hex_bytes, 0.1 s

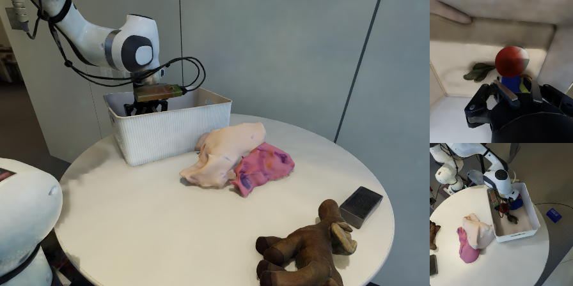R -230 296 703, -9 99 14, -82 0 -57, 67. Camera 353, 1 44 90, 100 -3 0

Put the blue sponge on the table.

7DB7FA8248008008003AD
